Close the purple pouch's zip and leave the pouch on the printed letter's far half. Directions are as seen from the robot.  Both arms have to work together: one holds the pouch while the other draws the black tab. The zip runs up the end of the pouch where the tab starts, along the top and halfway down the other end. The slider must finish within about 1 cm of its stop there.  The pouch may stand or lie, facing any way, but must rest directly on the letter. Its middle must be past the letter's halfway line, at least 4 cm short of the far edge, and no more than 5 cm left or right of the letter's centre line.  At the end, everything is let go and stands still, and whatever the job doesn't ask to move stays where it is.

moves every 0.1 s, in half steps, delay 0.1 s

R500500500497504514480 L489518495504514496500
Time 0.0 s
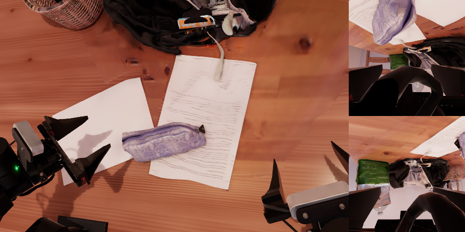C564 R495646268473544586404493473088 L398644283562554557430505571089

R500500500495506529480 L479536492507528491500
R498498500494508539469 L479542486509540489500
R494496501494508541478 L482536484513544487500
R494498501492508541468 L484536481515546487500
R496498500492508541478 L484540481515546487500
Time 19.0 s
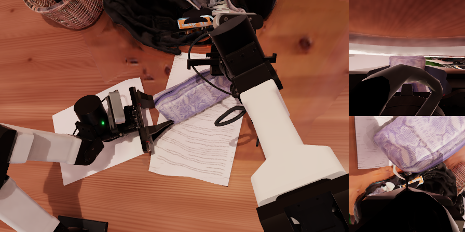C564 R456664325453569555414451488002 L425682302591532526472504596054

R400474461523454490498 L504498496
R399480455521454488498 L506496495504504498490
R401484453521456488498 L506496495504506498490
R403488451521456486498 L506494495504504498490
R403492449521454486498 L506494495
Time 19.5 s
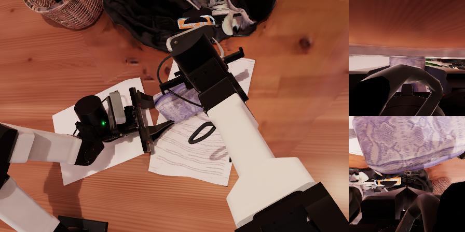C564 R442661321453567558413473459002 L425683302591533526471504596054

R403494449519454486498 L504494498
R401498447519454486498 L502494498
R401502447519454486498 L504494498
R403506449519454486498 L504496498
R409508450519456486498 L502496498
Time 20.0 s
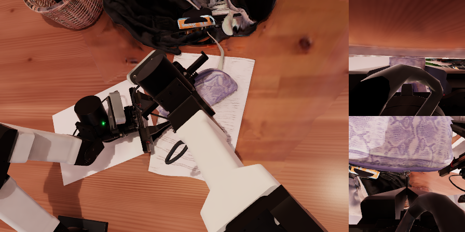C564 R428661315452566558423501436002 L425683302591533526471504596054

R419512451519456486498 L502496498
R427516455519458484498 L502498498
R438522456520460482498 L502496498
R448528459520460482498 L502498498
R456534464520462482498
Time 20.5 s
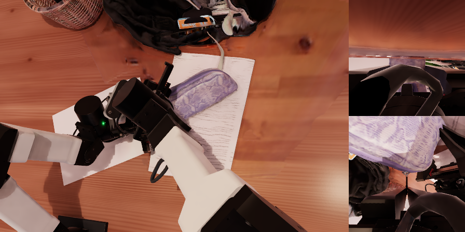C564 R415663309448563557445526421002 L424683302591533526471504596054

R465536465516464480498 L502498498
R475530472511474487498
R486530477509480487498
R488530481509480487498
R490530481507482487498
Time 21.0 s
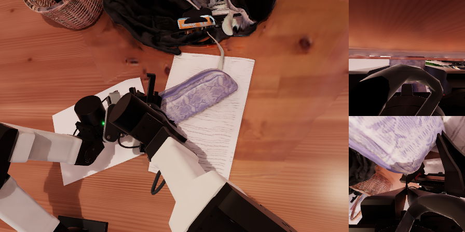C564 R409667304444562556466544417002 L425683302591533526471503596054

R495528484507484489498
R497528486501490494498
R497530490498496496498
R499528492
R501522494
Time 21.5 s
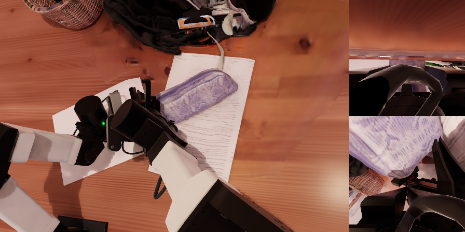C564 R408671303443562554475550417002 L425683302591533526472503596054

R504516496
R504512496
R504512496
R504512496
R504510496
R504510498
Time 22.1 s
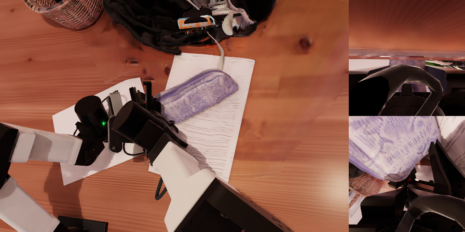C564 R408672302443562554475550417002 L425683302591533526472503596054

R504508498
R504506498
R504504500
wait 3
R500500500500500500514
R500498500500500500513
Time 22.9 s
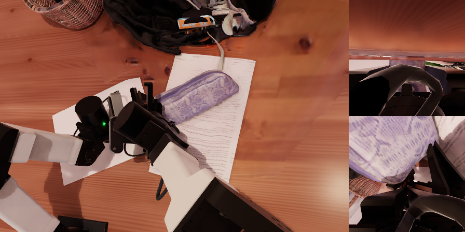C564 R408674302444563553475549416004 L425683301591532525473503596054

R496490498500498500510 L498500504
R481474488501492506500 L499500508
R481462486501492508506 L499498508502498502508
R480450484501492508505 L499498508
R480434480501492510509 L499500508502498500535
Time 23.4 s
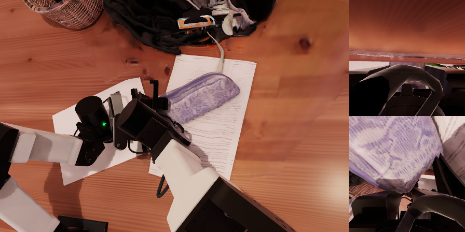C564 R412674303449566555474549417018 L425683300592532523474504596054

R478424478501490510507 L499500506502498500535
R481412472501490512512 L498496504500498500521
R487408465501488510509 L500492502
R481434472501488510505 L500494500
R485438467501488510509 L496490500
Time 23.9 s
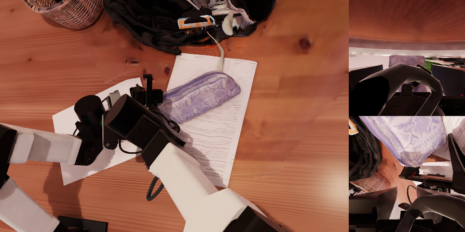C564 R415660301449566556473550417033 L425682301591532524473503596088

R494432458501488508509 L490484501
R489432463501488510505 L492486499
R494438456501488510509 L487482495
R505440447499488508509 L484476496
R498442454501490510505 L488480497
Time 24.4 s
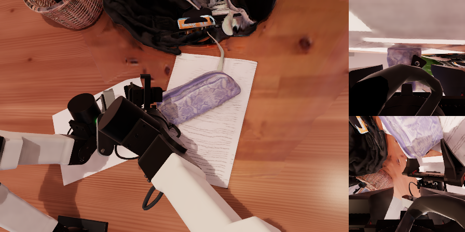C564 R421650296449566556474550417047 L422678302591532526472504596088

R483464471501490510500 L483478492
R474482478499490510500 L475468490
R472482480499488510500 L467464489
R470480483501488510500 L469472487
R470480481501488510500 L475480486
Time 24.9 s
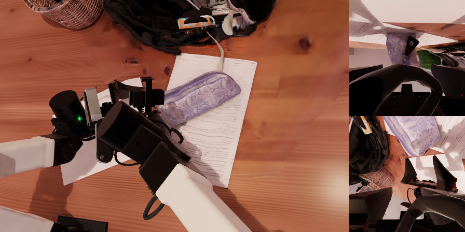C564 R423646294450566556473550418049 L416671302591532526471503596088

R470480483501488512500 L479484486
R477480486501490510500 L483488488
R485486493501494506500 L487490489
R493492495 L489490489
R496496498 L489490491
